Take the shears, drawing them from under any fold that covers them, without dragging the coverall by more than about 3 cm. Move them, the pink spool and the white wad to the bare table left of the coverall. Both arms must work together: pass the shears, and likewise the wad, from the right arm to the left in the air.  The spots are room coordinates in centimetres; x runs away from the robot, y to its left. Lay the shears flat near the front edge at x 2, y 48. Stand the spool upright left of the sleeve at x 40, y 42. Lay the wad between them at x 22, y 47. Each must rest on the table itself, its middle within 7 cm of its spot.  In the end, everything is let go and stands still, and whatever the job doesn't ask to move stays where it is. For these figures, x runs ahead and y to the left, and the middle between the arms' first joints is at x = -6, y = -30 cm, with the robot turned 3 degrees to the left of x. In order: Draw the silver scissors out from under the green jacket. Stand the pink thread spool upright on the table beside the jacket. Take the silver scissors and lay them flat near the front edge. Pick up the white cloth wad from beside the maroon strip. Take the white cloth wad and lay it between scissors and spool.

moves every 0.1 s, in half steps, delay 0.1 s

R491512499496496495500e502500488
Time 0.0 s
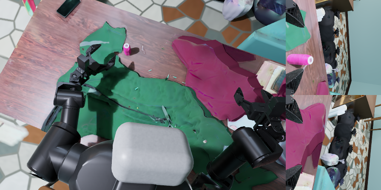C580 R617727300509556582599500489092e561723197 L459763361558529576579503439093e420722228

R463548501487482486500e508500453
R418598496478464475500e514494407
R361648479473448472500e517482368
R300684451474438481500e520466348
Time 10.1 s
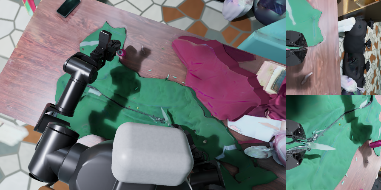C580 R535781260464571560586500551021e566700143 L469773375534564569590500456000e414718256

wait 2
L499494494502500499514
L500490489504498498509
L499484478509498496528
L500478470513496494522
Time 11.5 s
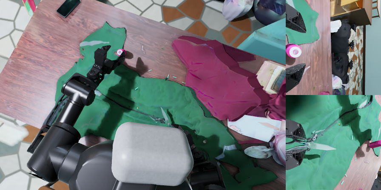C580 R535781260464571560586500552021e567700143 L468767362537547580591500458076e409718235

L501504482506500498506
L503504486
L503508486501500497506
L501504487504500498506
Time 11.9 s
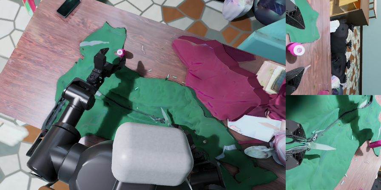C580 R535781260464571560586500552021e567700143 L468767360538543582591500458087e409718231

L500506489502500499505e491494495
L501508493e490496502
hold
hold
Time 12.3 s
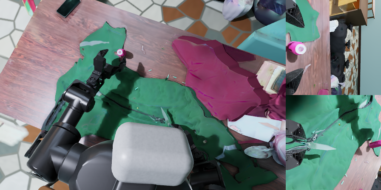C580 R535781260464571560586500552021e567700143 L469767358539542582591500458092e408717230

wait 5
L502506504
L503514507501498502500
L506528515503496503500
L511540521504494505500
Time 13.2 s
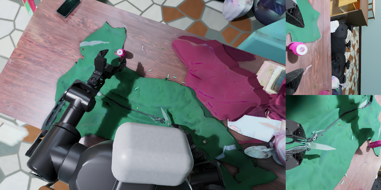C580 R535781260464571560586500552021e567700143 L469769359537542583591501459092e409718231

L512550523502494506500
L514544522502496504500
L509530516e510504524
L507524512503498501500e505502522
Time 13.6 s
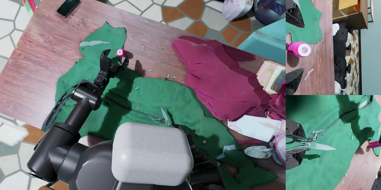C580 R535781260464571560586500552021e567700143 L470778363533541585592504462092e414720235

L505522511
L506526508
L505514507501498502500
L506510504
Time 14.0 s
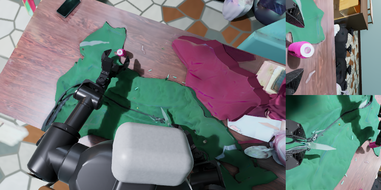C580 R535781260464571560586500552021e567700143 L471782365532541586593506463092e416721238

L506512504e497498514
L504514505e495498518
L502512506
L504510505
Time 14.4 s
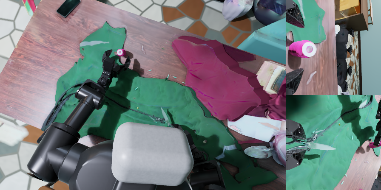C580 R535781260464571560586500552021e567700143 L471785366531540586593506464092e416721241

L504510505
L505506502
L504502500
L504498500
